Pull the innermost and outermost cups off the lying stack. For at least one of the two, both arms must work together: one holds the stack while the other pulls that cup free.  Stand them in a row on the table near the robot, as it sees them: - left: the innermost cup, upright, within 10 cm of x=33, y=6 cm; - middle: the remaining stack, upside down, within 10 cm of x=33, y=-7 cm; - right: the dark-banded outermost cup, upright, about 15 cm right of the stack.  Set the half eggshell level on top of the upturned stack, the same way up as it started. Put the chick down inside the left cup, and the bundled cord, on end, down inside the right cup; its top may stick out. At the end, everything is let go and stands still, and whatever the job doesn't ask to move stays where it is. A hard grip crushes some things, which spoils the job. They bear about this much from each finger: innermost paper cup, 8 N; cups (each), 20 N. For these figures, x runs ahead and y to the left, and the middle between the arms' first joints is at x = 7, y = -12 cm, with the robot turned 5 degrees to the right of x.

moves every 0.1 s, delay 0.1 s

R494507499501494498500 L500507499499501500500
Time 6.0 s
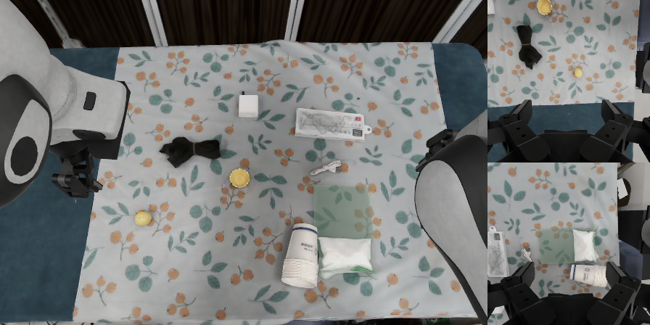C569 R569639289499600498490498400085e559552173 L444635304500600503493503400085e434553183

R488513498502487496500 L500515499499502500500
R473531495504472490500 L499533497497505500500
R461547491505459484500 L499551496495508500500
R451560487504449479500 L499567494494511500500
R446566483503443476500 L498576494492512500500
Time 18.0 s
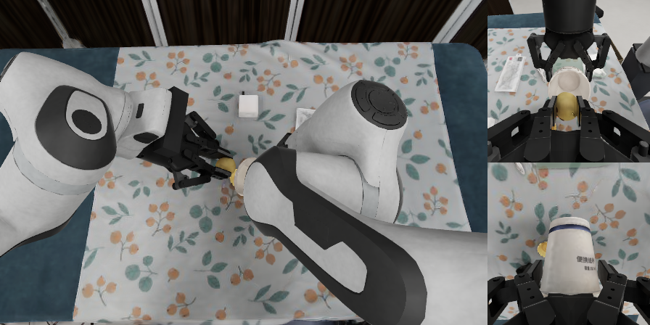C569 R512670304472596502491499400066e559544210 L492649307572569494491500400023e426546209

hold
L503502499
L506504498
L513509497
L520514495
L522518496501500503490
L521521498501500504490
L515520501501500504490
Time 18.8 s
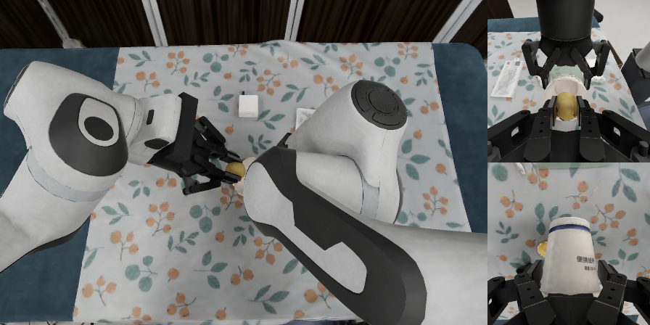C569 R512669304473596502491500400066e559544210 L496649305574567494492500400023e426546210

L510518503501500503490
L505516505501501503490
L503514506501501503490
L502513506501500503490
L502512506501500503490
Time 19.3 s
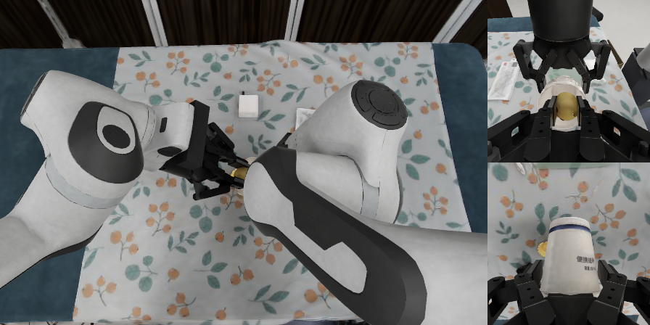C569 R512669304473596502491500400066e559544210 L500652304573568494492500400023e427546211

L502511506500500503490
L502511505500500504490
L503510505500500503514
L503507505500501502509
L502503504500501501509
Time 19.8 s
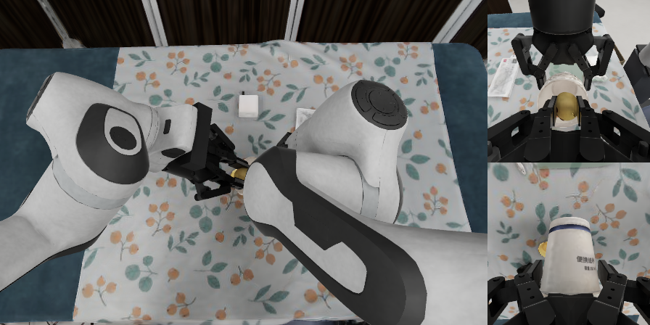C569 R512669304473596502491500400066e559544210 L500655304572569494492500400026e428545213

L501499505
L501497504
L500497502
L500498500
L500499498
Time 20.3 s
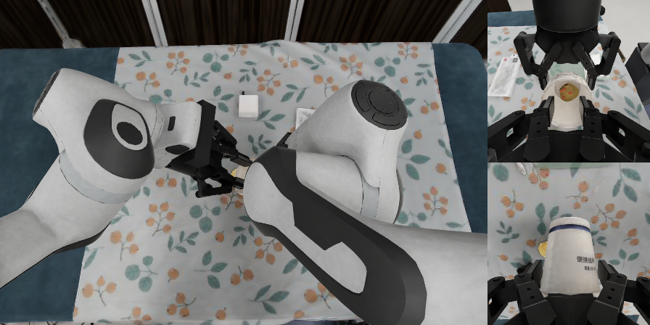C569 R512669304473596502491500400066e559544210 L501655305571570494491500400032e429545215

L500499498
L500499498
L500499498
L500499498
L500499498
L500499498
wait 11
L496496500
L493493500
R499501500501500506500 L492489500500499507540
R497502500501500512500 L491485500501499513540
R496503500502499522500 L498484500502499523540
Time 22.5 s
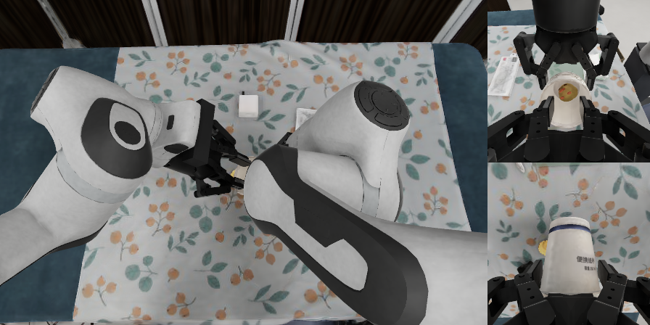C569 R512669305469595503490500401066e559544210 L500654305569572493491499400039e429545213

R497505500503498528500 L505484502503498531540
R496506500503498533500 L512487503504497536527
R494507499503498535500 L515490505504497538515
R491506500502498536500 L515493507505497539500
R490505501503498536500 L514494508504498539500
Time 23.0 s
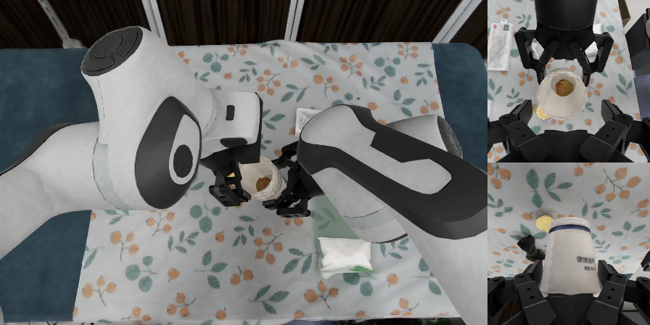C569 R510670304435576508489500401066e561545214 L503649303535594496494498400085e433546207

R490504502502497530500 L514496509502498537500
R492503504502498524500 L515498512501498534500
R494501506502498516500 L513501514500498525500
R495498508502498510500 L511503514499499518500
R496496508501498506500 L506505513499499510500
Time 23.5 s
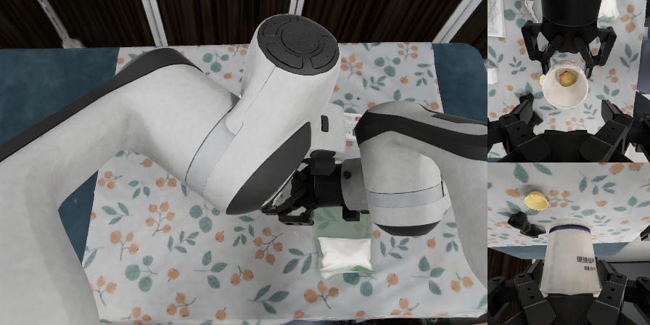C569 R508673303415551509489499401066e561546225 L507646302493600502496501400085e442545210

R496494508501498504500 L502505512499500506500
R497494507501498504500 L500503510500500503500
R497495506501498503500 L500502508
R499497505501499503500 L501501507
R500500503 L501501506
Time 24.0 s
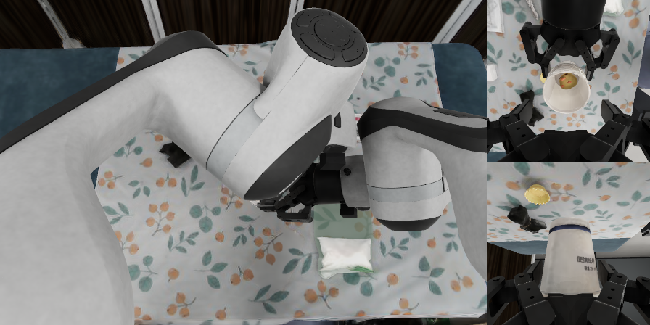C569 R507672304413549509490499401066e561547226 L508647304488599500497500400085e444545214

L502502505
L502503504
L502503503
L501502501
hold
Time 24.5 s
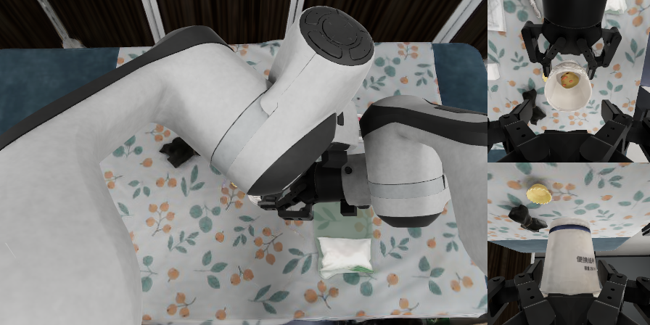C569 R507672305412547508491500400066e560547228 L508647305486599501496501400085e445545216

R499498499
L499498499
L499498499
L499498499
L499499499
L499499499
L499499499
L499499499
L499502499
L499506498
L499513498
L499520498500500501500
L499524498
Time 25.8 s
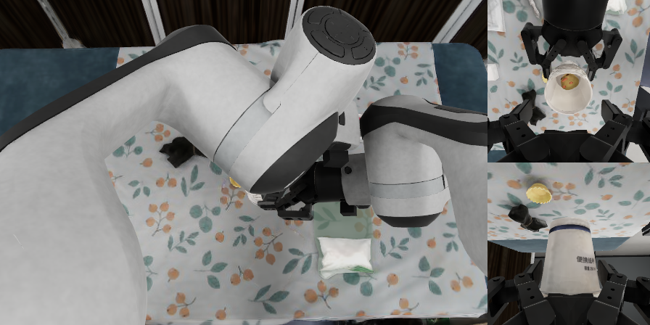C569 R507672305412547508491500400066e560547228 L508648305486599501497500400085e445545217

L500526500
L501524501
L501520502
R501501499 L501516502
R501501499 L501512502
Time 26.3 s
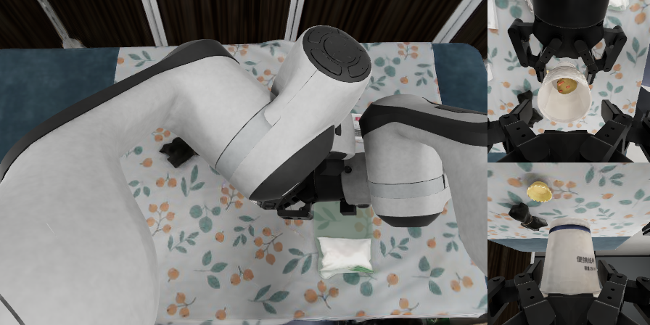C569 R507671305412547508491500400066e561547228 L508653304484599500497499400085e446545219

R501501499 L501510502
L501509502
L501509502
L501508502
L500506501
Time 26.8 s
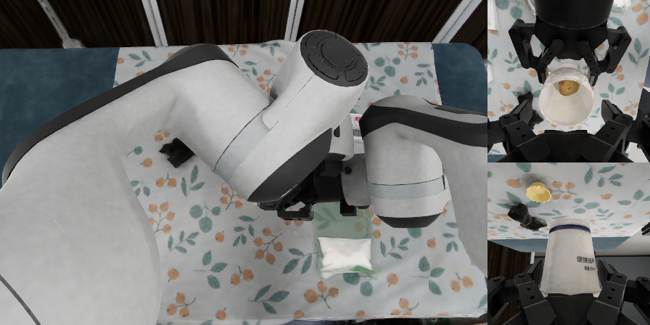C569 R507671305412547508491500400066e561547228 L508654305485599501497500400085e446545219

L500503501
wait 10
L501498500
L501498500
L501498500
L501498499
L501498499
hold
hold
hold
hold
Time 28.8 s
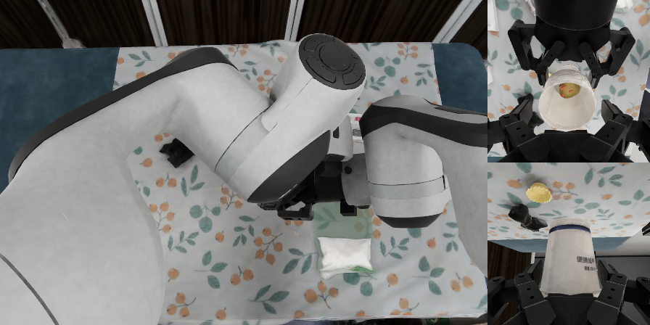C569 R507671305412547508490500400066e561547228 L508656305486599501497500400085e447545220

hold
L499499499499500500486
L499499499499500500486
L499499499499500500486
hold
hold
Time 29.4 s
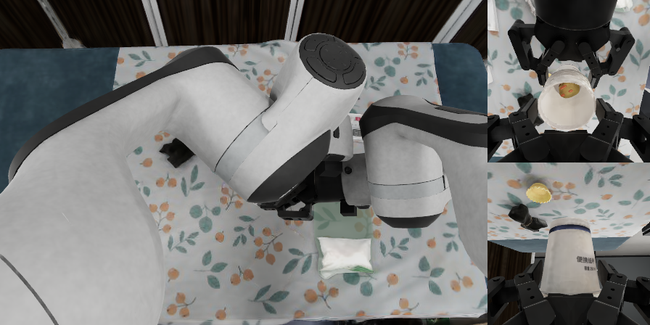C569 R507671305412547508490500400066e561547228 L508656305485599501497500400071e447545220

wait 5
L500498499
L500496499
L500485499
L500475500
L501464500
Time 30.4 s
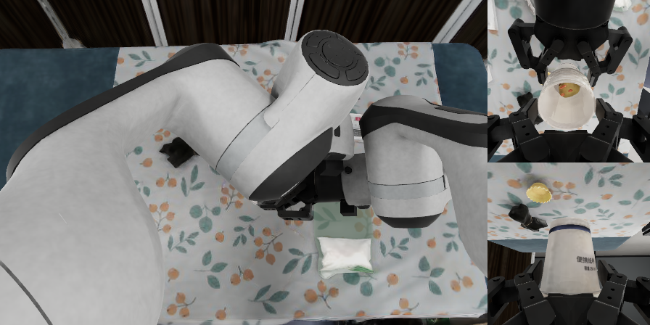C569 R507671305412547508490500400066e561547228 L508654305484599500497500400070e446545219

L501456500
L502463500
L504472499
L505486498499501497500
L505496498499501497500
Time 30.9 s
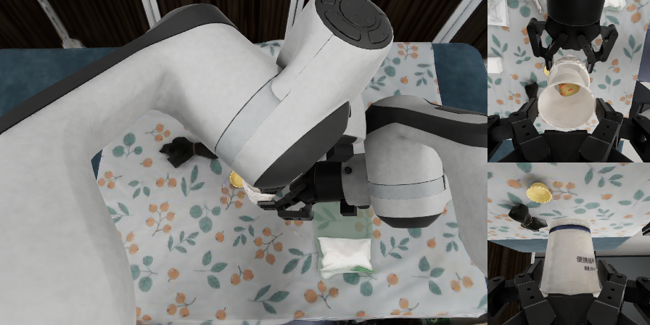C569 R507671305412547508490500400066e561547228 L507640305483599502497501400070e445545215

L505502498498501497500
L505503498498501497500
L505503498498501497500
L505503498498501497500
L505503499498501498500
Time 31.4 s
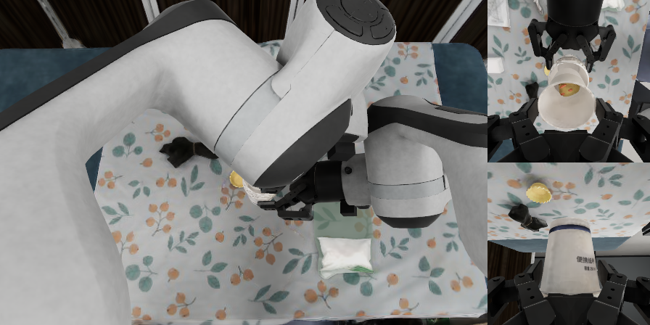C569 R507671305412547508490500400066e561547228 L507640305484599501497501400070e444545214

L504503500
L503503500
L503502501
L502502501
L502503501
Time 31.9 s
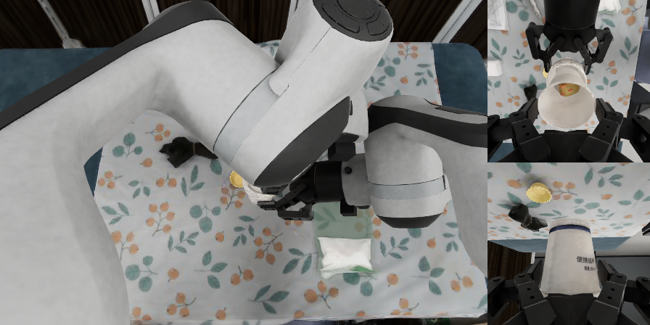C569 R507671305412547508490500400066e561547228 L508640304485599500496500400070e444545214

L502502502
L501502502
L501501502
L501500502
L501499501
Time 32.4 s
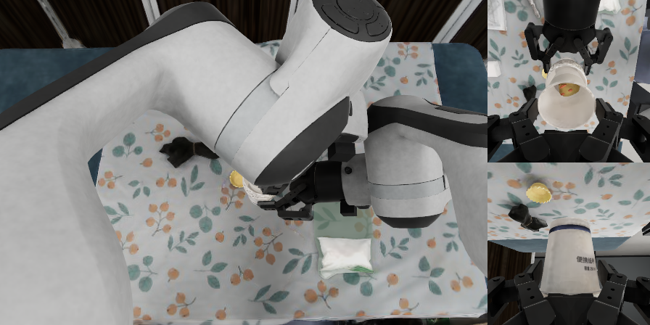C569 R507671305412547508490500400066e561547228 L508641305485599500496499400070e444545215

hold
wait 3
L498492500501496499500
L497485499501492499500
L483477492501482499500
L468471485501474499500
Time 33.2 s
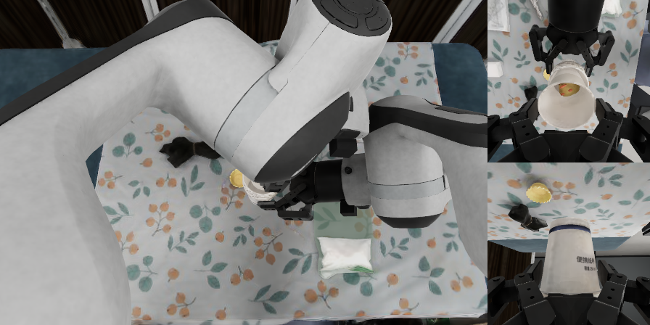C569 R507671305412547508490500400066e561547228 L509640305486599500498500400070e444545215

L448480475501467499500
L434490469502463499500
L428515464503461500500
L427535461503461500500
R499499500500500502500 L431552461502460501500
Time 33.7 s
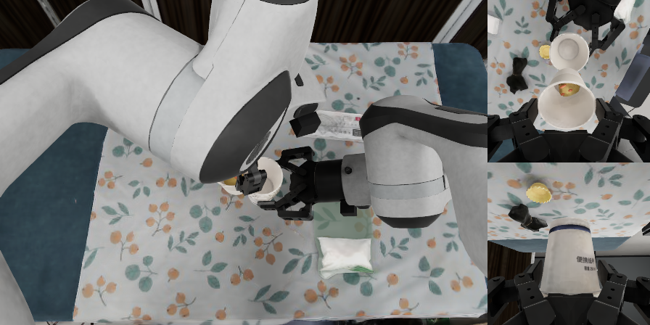C569 R507671305412547508490500400066e561547228 L495634301489599495534498406070e440546205

R499498500500499505500 L435561464503460501500
R497494500501499511500 L438564467503460501500
R497492501502500516500 L439564469503460501500
R497493502503500520500 L442565471502460501500
R497496504504501522500 L444565473502460502500
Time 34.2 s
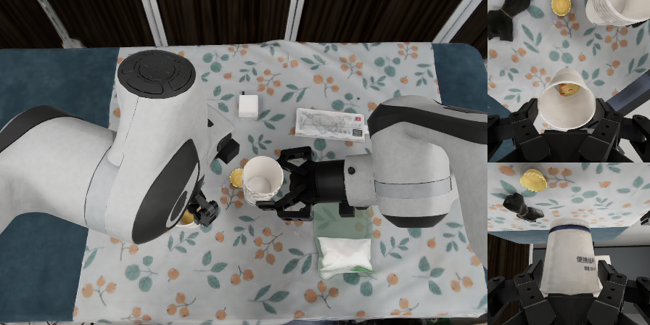C569 R506668304409541507491498400066e561547228 L474654291493599489574498433070e439549192

R497498505504501523500 L451566476501462502500
R497499507504501524500 L457567478501464503500
R497500509504501521500 L469561483500472503500
R497501511504501519500 L478556487499479503500
R497503512504501513500 L488544491499487502500
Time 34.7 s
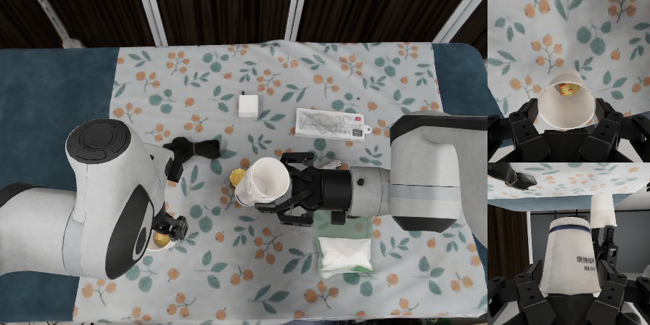C569 R505663302401513508491498400066e561551239 L457677284497599488596499472070e443549193

R498504512503500508500 L494535494498493502500
R498504511503500504500 L497524496499496502500
R498503510503501503500 L498516496499497502500
R498502509503501502500 L497509496499497502500
R498503508503501502500 L497505497500497502500
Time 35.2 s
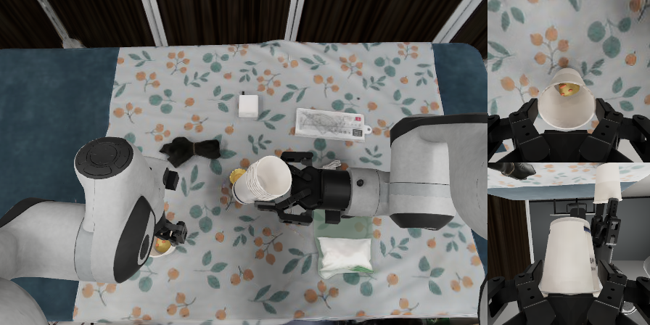C569 R505663303400503508492497400066e561554246 L455689282498599487598499480070e444546205

R499504506 L497504498
R499505505 L497504498
R499504503 L497503498
R499503501 L497503497
L498503497
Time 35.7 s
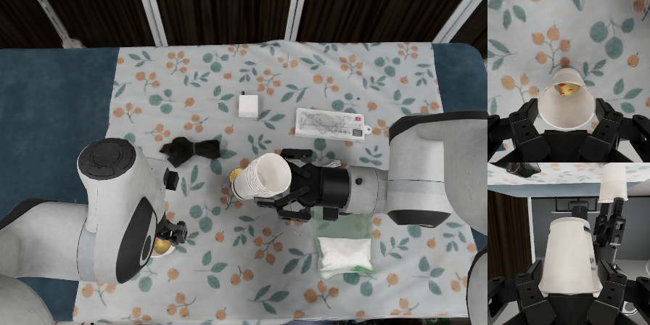C569 R504664305400501509491500400066e560555249 L455689282497599487598501482070e445546206

R499498499 L498503497
R499497499 L499502498
R500497500
R500497500
R501497500
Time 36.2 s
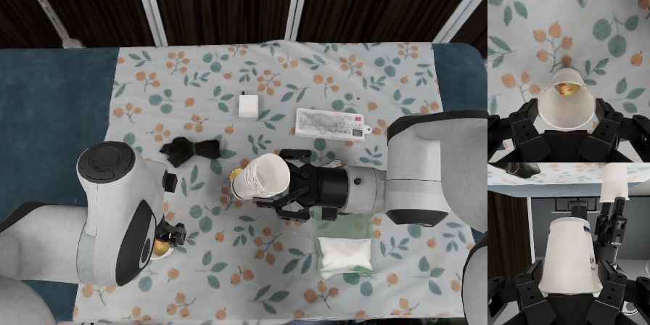C569 R504665305400501509491500400066e560556249 L454690281497599487598501483070e445546206

R501497499
R501497499
R500497499
R500497499
R500498499
R500498498
hold
R500500498
R500501498
R500501498 L501499500500501500515
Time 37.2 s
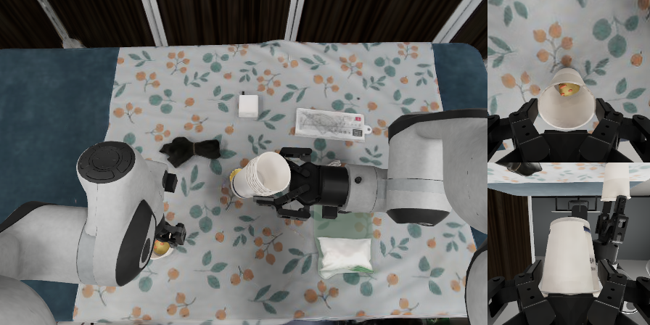C569 R504664306400500509491501400066e560556249 L454690281497599487598501483070e445546206

R500501498 L501499500500501500515
R500501498 L501499500500501500514
hold
hold
hold
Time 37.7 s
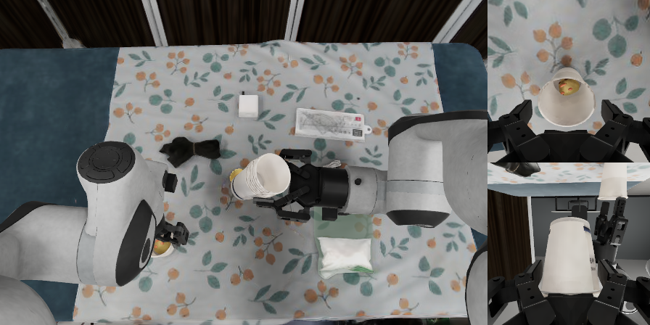C569 R504664305400500509491500400066e560556249 L454690281496599487598501483085e445546206

hold
hold
hold
hold
hold
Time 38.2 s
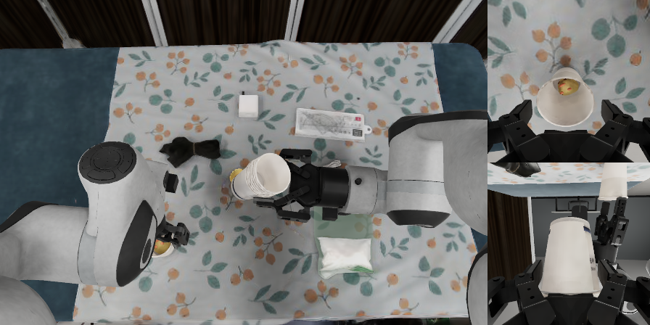C569 R504664305400501509491500400066e560555249 L454690281496599487598501482085e445546205

L499495501
L499490501
L500477503499494495500
L500464504498489491500
L502452510497477482500
L505445515496468474500
L515447520492461468500
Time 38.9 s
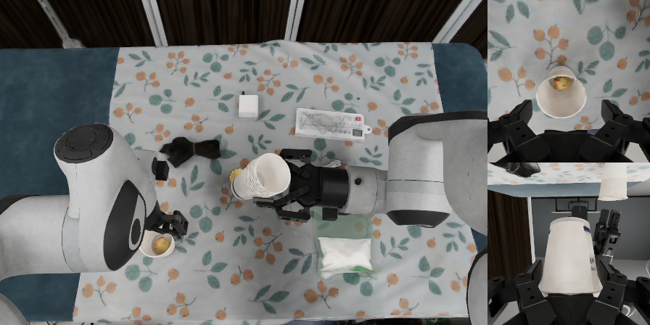C569 R504664305400501509491500400066e560555249 L456682283509598483600490497085e443547202

L523453523489457465500
L533461527482457464500
L539468529477458464500
L542473531470461464500
L543477534465464463500
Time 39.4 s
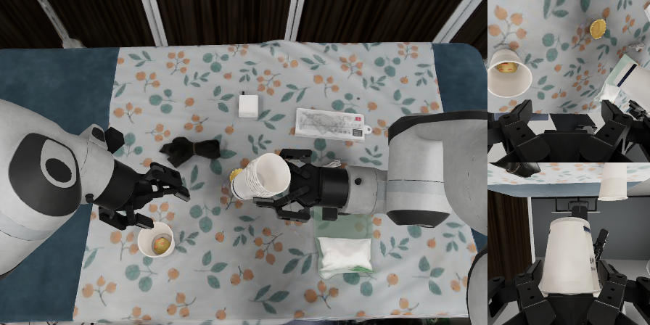C569 R504664305400501509491500400066e560555249 L466666290555582487577455545085e439547199

L543479535461469462500
L543480537459472462500
L545486532457477462500
L547491527455481462500
L543498518460487466500
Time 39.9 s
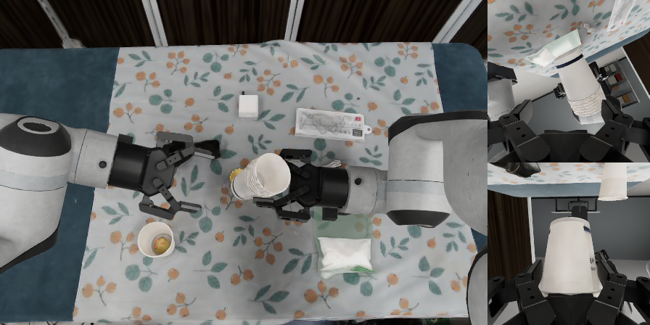C569 R504664305400501509491500400066e560555249 L487654301594534491521465591085e436545225

L537504512465491470500
L523505509477495480500
L512503507485497488500
L504499507492498494500
L501494507496499496500
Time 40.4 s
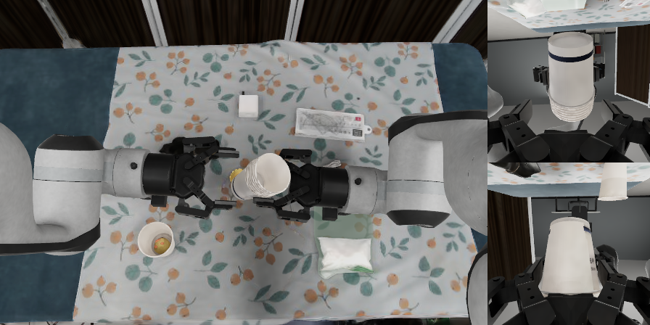C569 R504664305400501509491500400066e560555249 L498656303600503495505494600085e436549248

L500492506498499497500
L500493505
L500494505
L499496504
L499497502
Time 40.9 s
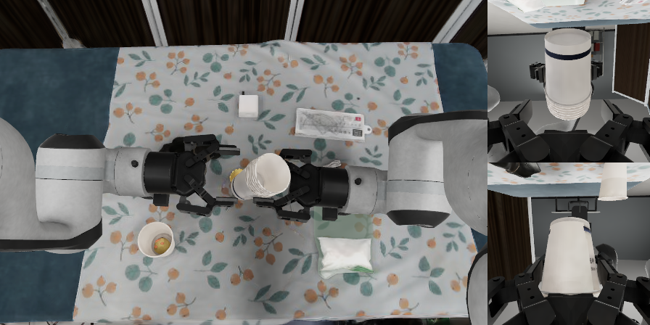C569 R504664305400501509491500400066e560555249 L499655304600500496504496600085e437550249

L499499501
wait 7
L504501499
L507501499
L517500499
L526500498
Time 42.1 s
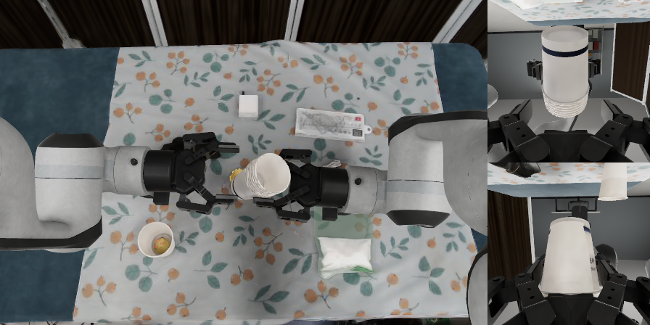C569 R504664305400501509491500400066e560555249 L499654305600499497503497600085e437550249

L532501496
L534503495
L529505495500502503500
L523505496500501503500
L516505497500501503500
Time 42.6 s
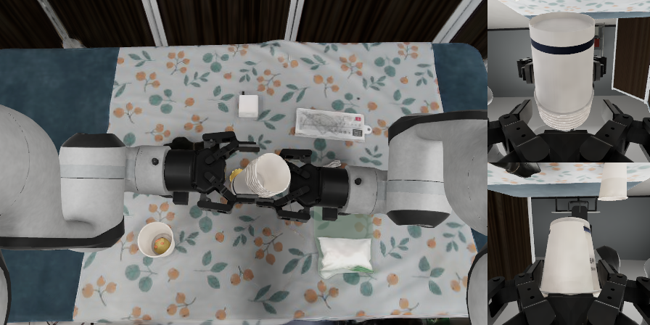C569 R504664305400501509491500400066e560555249 L508653305600497496504497600085e439550250

L512505498500500503500
L509505499500500503500
L507505499500500503500
L506504498500500503500
L505504498500500503500
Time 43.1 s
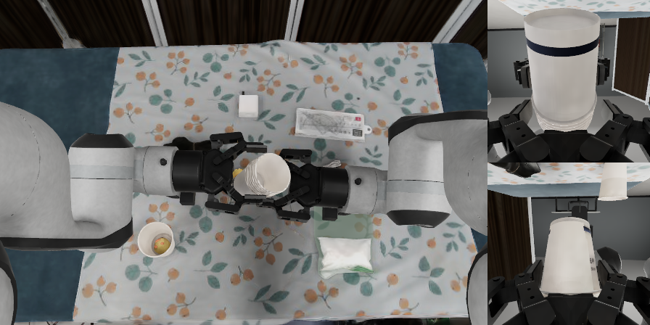C569 R504664305400501509491500400066e560555249 L511653305600497496504497600085e440550250

L505504498500501503500
L504503498
L503501498
hold
hold
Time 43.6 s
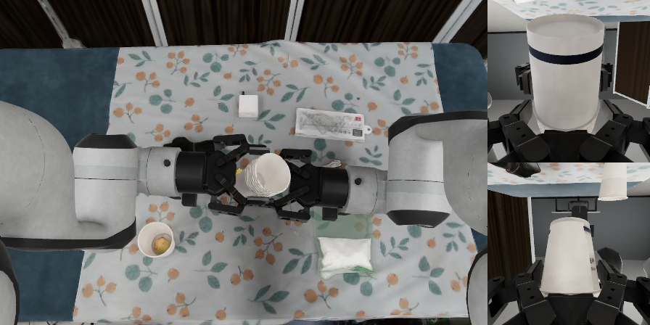C569 R504664305400501509491500400066e560555249 L513655304600500495505498600085e441550250

L500498501
L499498501
L499498501
L499498501
L499498500
L499498500
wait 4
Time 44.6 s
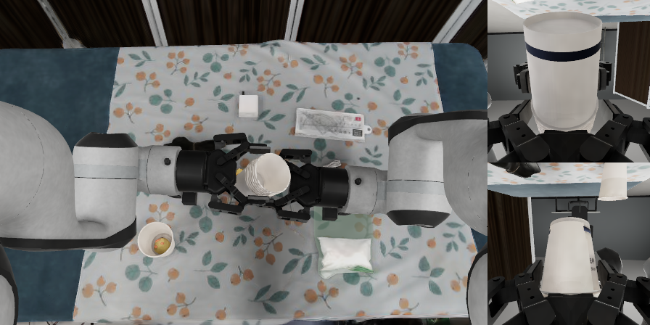C569 R504664305400501509491500400066e560555249 L513654305600500495505498600085e441550249

hold
hold
L499501499500500500485
L499501499500500500485
L499501499500500500486
L500500499
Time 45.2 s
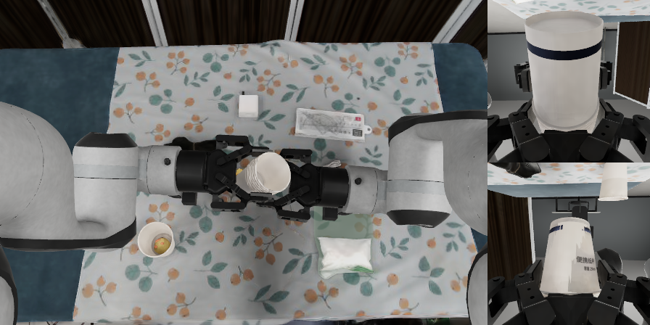C569 R504664305400501510490500400066e560556249 L513654304600500495505498600071e441550249

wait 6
R499501500
R498503500
R495509500 L503494499
R491516500 L506488499
R487526501 L511477499
R483533503 L517468499
R483534505 L518467500
R484532507 L516471499
